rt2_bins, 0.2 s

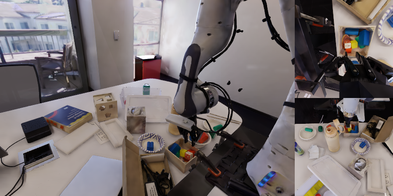R 319 -24 91, -21 -3 -98, 98 0 -21, 38. Camera 36 535 641, 66 -59 -46, -66 -75 4

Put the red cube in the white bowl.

0 128 128 128 128 129 128 143
